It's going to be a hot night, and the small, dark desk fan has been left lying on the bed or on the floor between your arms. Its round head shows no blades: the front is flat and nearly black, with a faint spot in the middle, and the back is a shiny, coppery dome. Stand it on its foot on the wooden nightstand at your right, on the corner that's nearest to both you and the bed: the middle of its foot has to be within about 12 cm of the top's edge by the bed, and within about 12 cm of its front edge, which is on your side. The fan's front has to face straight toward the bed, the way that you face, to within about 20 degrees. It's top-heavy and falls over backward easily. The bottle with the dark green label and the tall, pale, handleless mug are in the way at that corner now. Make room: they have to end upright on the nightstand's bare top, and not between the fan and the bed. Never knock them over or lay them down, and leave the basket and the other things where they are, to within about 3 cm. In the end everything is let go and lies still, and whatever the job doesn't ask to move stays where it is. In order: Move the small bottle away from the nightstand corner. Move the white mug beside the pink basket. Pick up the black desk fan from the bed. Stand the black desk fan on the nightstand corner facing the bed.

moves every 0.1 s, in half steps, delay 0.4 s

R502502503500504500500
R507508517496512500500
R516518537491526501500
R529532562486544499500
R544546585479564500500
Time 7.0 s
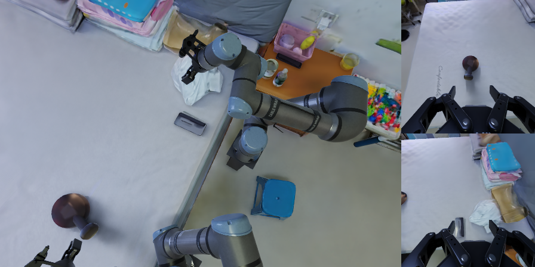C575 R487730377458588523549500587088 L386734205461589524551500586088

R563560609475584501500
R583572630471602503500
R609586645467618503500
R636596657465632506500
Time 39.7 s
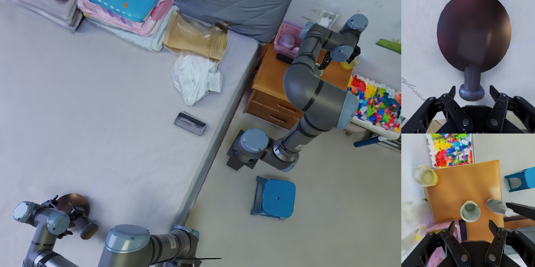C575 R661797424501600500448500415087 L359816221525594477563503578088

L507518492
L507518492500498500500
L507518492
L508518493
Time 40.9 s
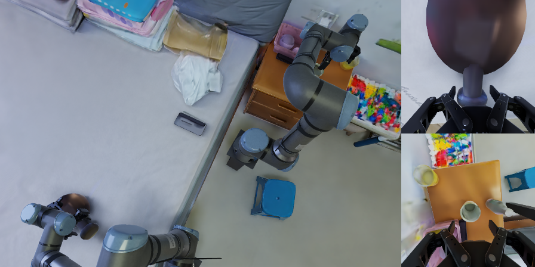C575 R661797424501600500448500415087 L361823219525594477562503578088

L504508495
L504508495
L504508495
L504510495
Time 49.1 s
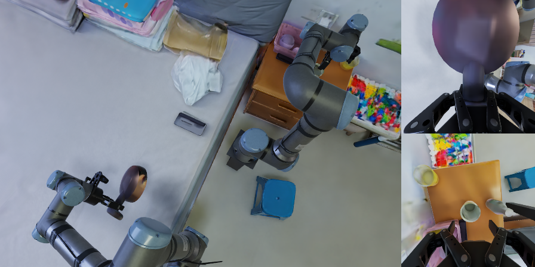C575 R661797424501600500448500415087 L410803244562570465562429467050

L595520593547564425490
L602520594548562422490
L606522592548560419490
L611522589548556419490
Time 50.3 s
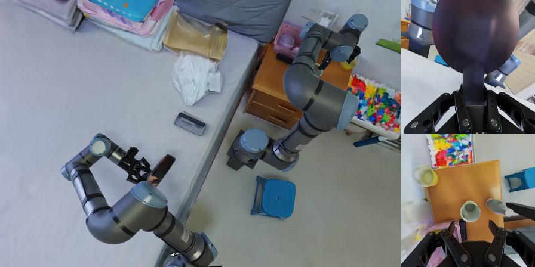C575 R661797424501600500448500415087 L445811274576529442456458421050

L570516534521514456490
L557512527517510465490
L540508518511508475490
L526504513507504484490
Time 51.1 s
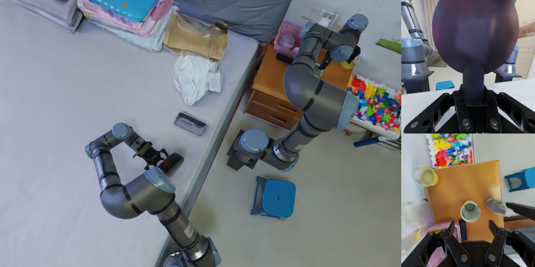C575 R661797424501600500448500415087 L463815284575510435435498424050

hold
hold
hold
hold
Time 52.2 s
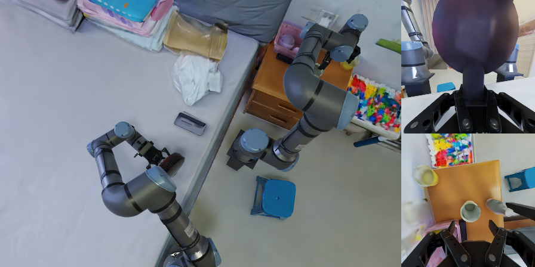C575 R661797424501600500448500415087 L464816284575509435434500425050

L490522506
L485518511
L482516513
L480514514
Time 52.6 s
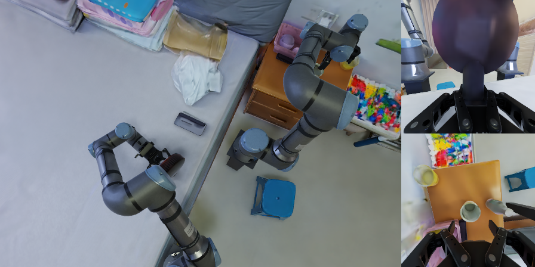C575 R661797424501600500448500415087 L464820284575509435434500424050

L480516514
L480514514
L480514514
L484512512
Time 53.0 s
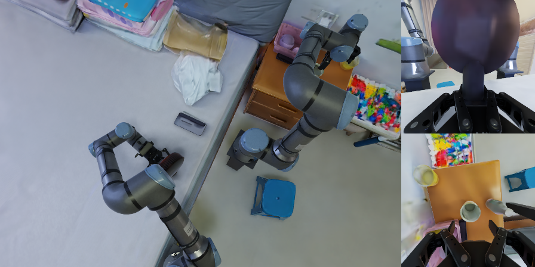C575 R661797424501600500448500415087 L463821286575509435434500425050

L484510512
L485510511
L486508508
L486510508
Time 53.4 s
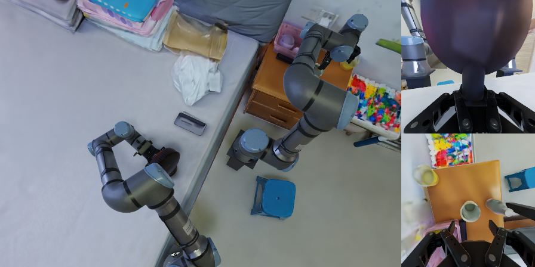C575 R661797424501600500448500415087 L461823287575509435434500425050

L500500500
L500500500
L502498499
L502496499
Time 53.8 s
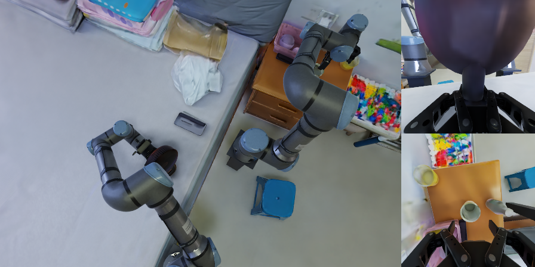C575 R661797424501600500448500415087 L460823288575508435434500425050

L502494499
L500492500
L500494500
L498496501
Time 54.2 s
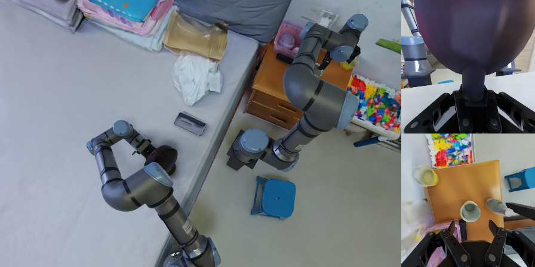C575 R661797424501600500448500415087 L459823289575509435434500425050

L497498502
L495500503
L495502503
L495504503
L495506503
L493506504
L495504503
L493504504
L493504504
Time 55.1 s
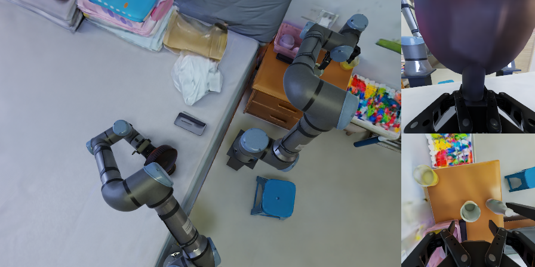C575 R661797424501600500448500415087 L459823289575509435434500425050

L493506504
L490506503
L490506503
L490508503
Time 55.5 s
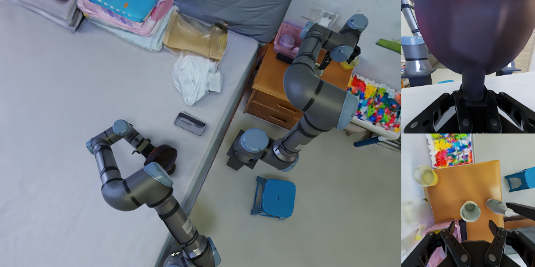C575 R661797424501600500448500415087 L459823290575509435434500425050

L490508503
L492508502
L494508501
L494508501
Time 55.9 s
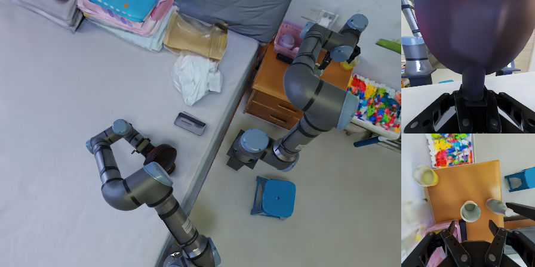C575 R661797424501600500448500415087 L458823290575508435434500425050

L496508500
L496508500
L496508500
L496508500
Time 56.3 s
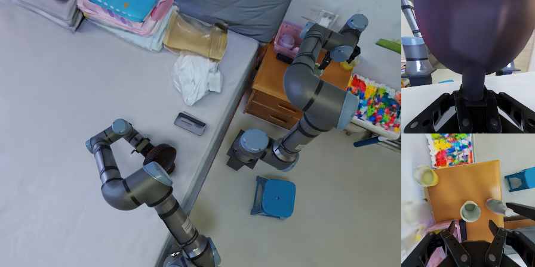C575 R661797424501600500448500415087 L458823290575508435434500425050

L496508500
L497508499505500504490
L499510498506500506490
L499510498507500508490
L500510496508500509490
L500510496508500509490
L500510496507500508490
L500500500500500500490
L500500500500500500490
hold
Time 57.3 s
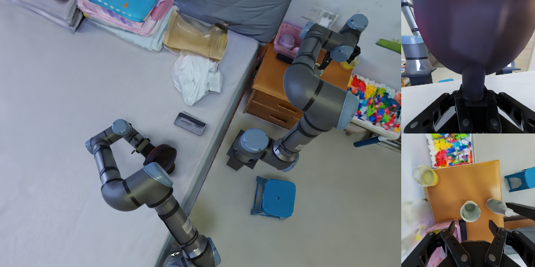C575 R661797424501600500448500415087 L458823290575512435434500424050

hold
hold
hold
L500500500500500500538
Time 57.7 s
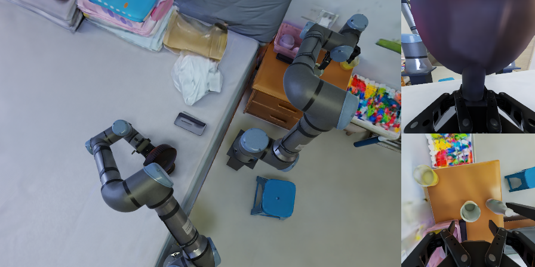C575 R661797424501600500448500415087 L458823290575513435434500424050

L500500500500500500538
L500500500500500500538
L500500500500500500538
L500500500500500500533
L500500500500500500516
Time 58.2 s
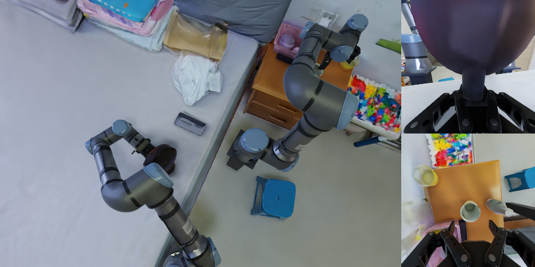C575 R661797424501600500448500415087 L458823290575513435434500424050

hold
hold
hold
L491496508501500502500
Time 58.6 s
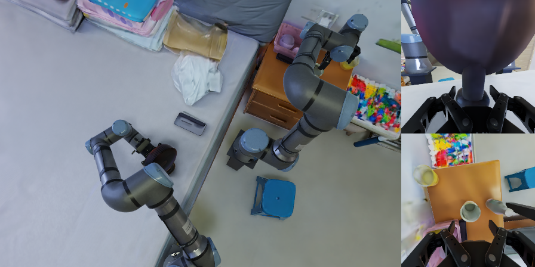C575 R661797424501600500448500415087 L458823290575513435434500424088

L483492514504500502500
L473490522506500506500
L468488525506500506500
L463488528507500508500
L470490524506500506500
L469490522506500506500
L467488523506500506500
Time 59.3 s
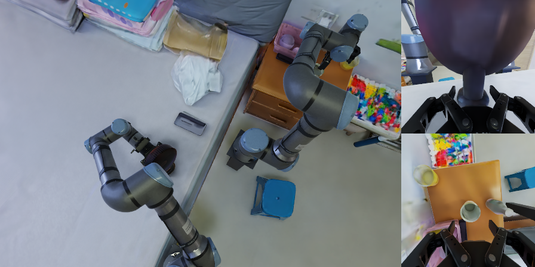C575 R661797424501600500448500415087 L456822292575515435434500425088

L466486524507500508500
L462484526507498508500
L461484525508498509500
L461484525505498509500
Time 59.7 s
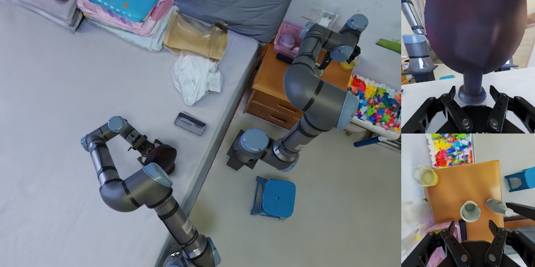C575 R661797424501600500448500415087 L453821295574519436434500425088

L435466531513496518500
L409448538519494526500
L381428534526488533500
L361408531532484539500
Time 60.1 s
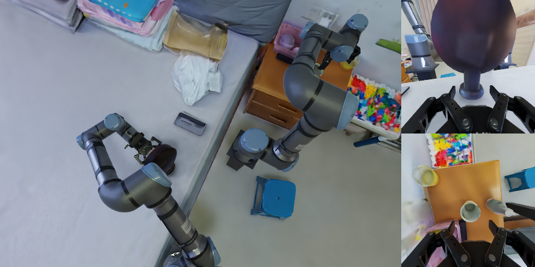C575 R661797424501600500448500415087 L449819298574523437435500424088

L352398507529480539500
L383420498521484529500
L382418480518480527500
L382418459513478523500
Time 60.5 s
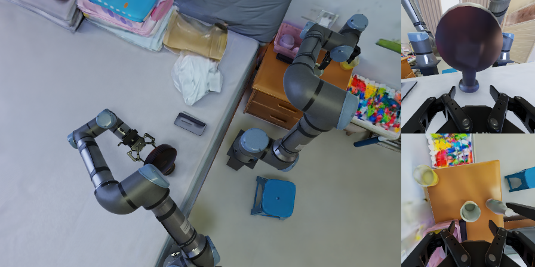C575 R661797424501600500448500415087 L438813302573536441437500422088

L373412444511474519500
L364408428508470518500
L395428441505476513500
L392426435505476513500
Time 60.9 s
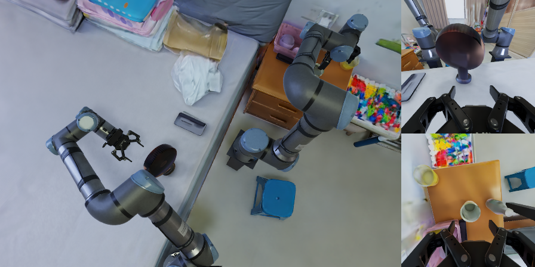C575 R661797424501600500448500415087 L423803302571550451443500418088

L390424432505474513500
L378416424505472513500
L368408419506468515500
L396426435507476512500
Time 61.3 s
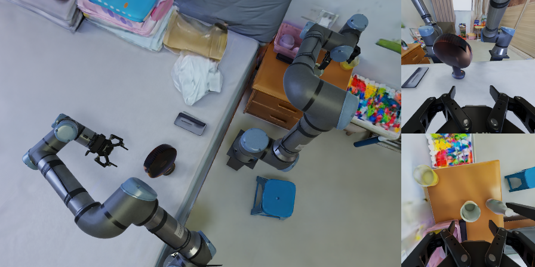C575 R661797424501600500448500415087 L408793294573556461453499412088

L393424434505474513500
L390422432505474513500
L378414424505472513500
L401432439504478511500
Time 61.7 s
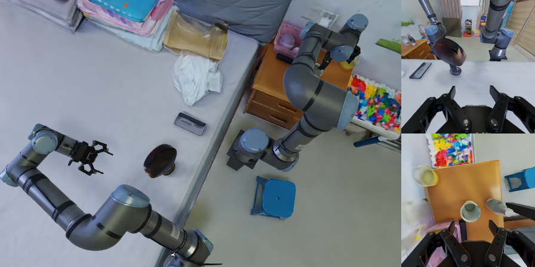C575 R661797424501600500448500415087 L394784286574561470463499407088

L430450455504484507500
L459470473503490505500
L480484486502494503500
L489490493
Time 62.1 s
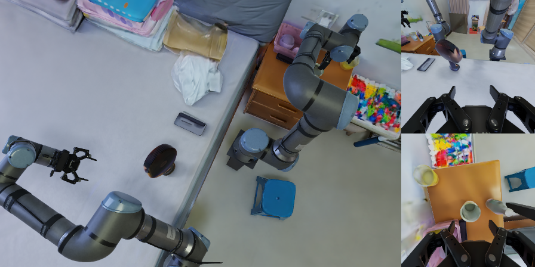C575 R661797424501600500448500415087 L381775278573565480474499404088

L495494496
L496496498
hold
hold
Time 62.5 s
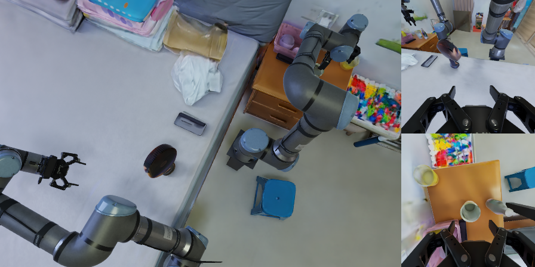C575 R661797424501600500448500415087 L376772275573566483477500403088

hold
hold
hold
R495500503500498500500
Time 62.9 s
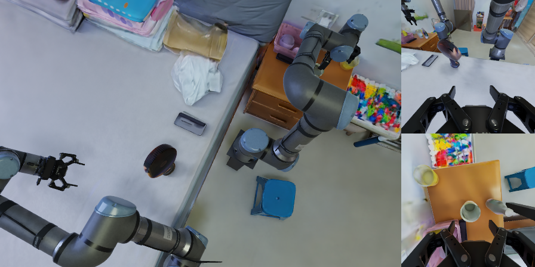C575 R661797424501600500448500415087 L376771275572567484478500402088

R480496514498494501500
R456492528497490499500
R424488541496484498500
R390480558495476496500
R355476569495470496500
R320472576493462495500
R287468578492456493500
R257464575492450491500
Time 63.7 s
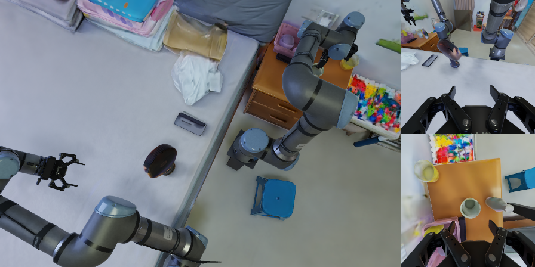C575 R655796427501600499452500412087 L376771275572567484478500402088

R305472554493460492500
R287470546494456490500
R266466535494452490500
R230462523495444487500
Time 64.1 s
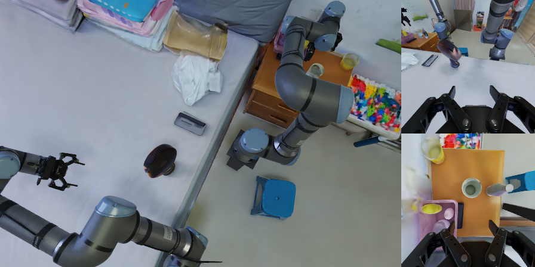C575 R633793437504600497467498406087 L376771275572567484478500402088

R281468512496454489500
R261466496496448489500
R247464477497444486500
R297472476499454489500
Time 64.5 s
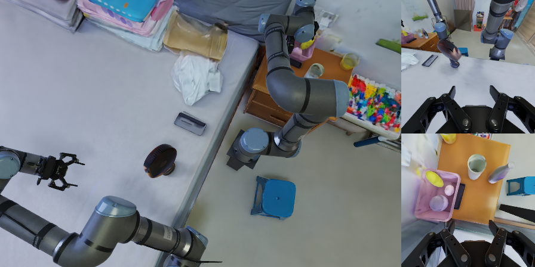C575 R606789443509600495486496401087 L376771275572567484478500402088

R274468456498448488500
R261464436499442487500
R309472444500452488500
R290468422502446487500
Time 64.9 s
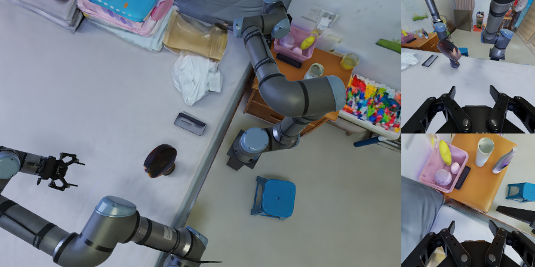C575 R577785443515599496507495400087 L376771275572567484478500402088

R282466401504440486500
R267462375504432484500
R315470394504444486500
R319470378506440487500
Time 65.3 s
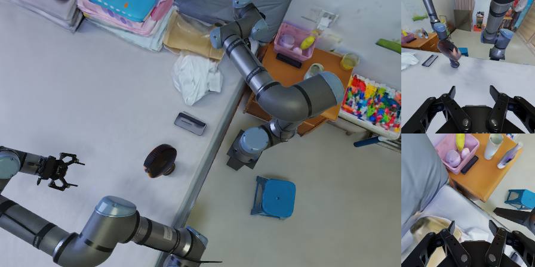C575 R551781437520598500528494404087 L376771275572567484478500402088

R326470362508438486500
R324468342511432487500
R328466324514428488500
R340466317514428488500
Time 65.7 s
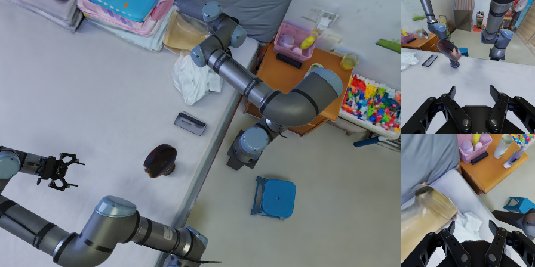C575 R525777424525597507551493414087 L376771275572567484478500402088

R360468315515428489500
R379470320514430492500
R399472327515434494500
R415476339513438495500
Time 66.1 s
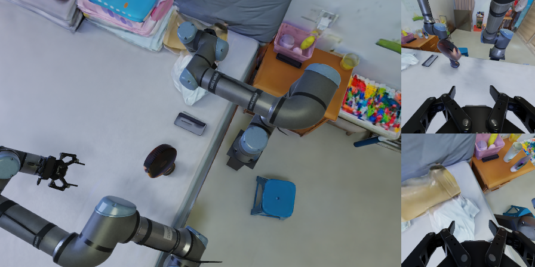C575 R504773405526595519573493432087 L376771275572567484478500402088

R432478352514444497500
R446482370512450498500
R458484386511456499500
R469486405509464499500
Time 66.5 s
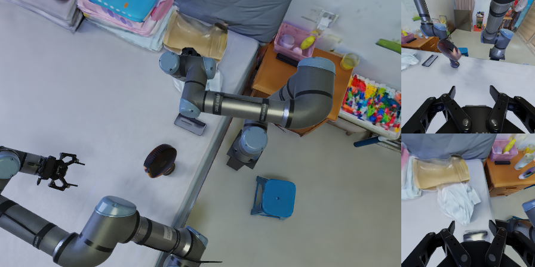C575 R489769384522592532589494455087 L376771275572567484478500402088

R478490425506470499500
R485492446504480500500
R492496466503486498500
R496498481502492499500
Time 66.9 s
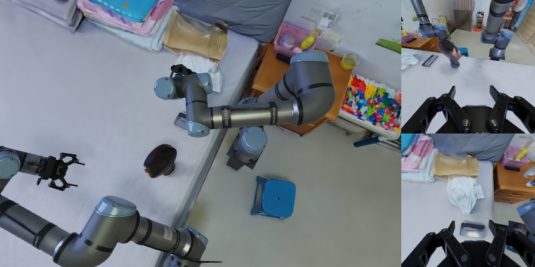C575 R483767368516590540596495474087 L376771275572567484478500402088

R499500491
hold
hold
hold
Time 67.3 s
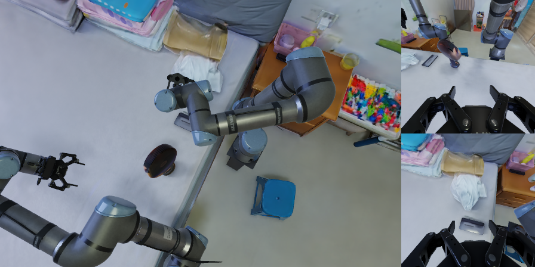C575 R481766362513590543598495482087 L376771275572567484478500402088

hold
R497498495502498499500
R485496478503490501500
R469490451505478501500
R452484417508464502500
R437478382511450503500
R428472346514438504500
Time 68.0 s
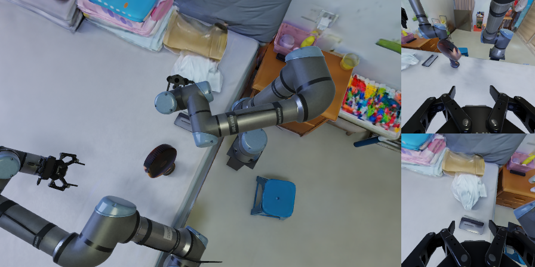C575 R481766361512589543598495483087 L376771275572567484478500402088

R426466314516426504500
R431460286518418508500
R442458266518414511500
R458456254519410512500
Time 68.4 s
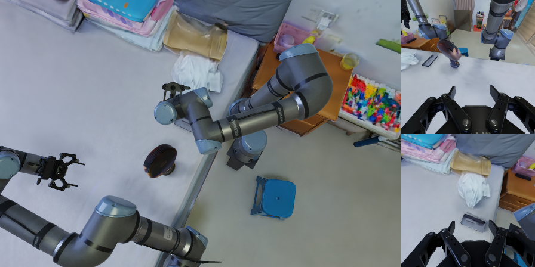C575 R475764351504588548600496499087 L376771275572567484478500402088

R477454250517412513500
R494456257514414513500
R509458271512420514500
R520462297510430513500
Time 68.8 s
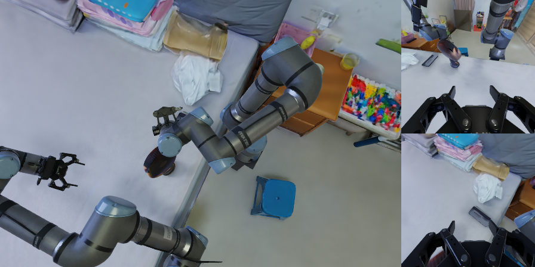C575 R466760325484584553594497533087 L376771275572567484478500402088

R526468333507442512500
R523476376505458509500
R517484421503472505500
R510490453501484502500
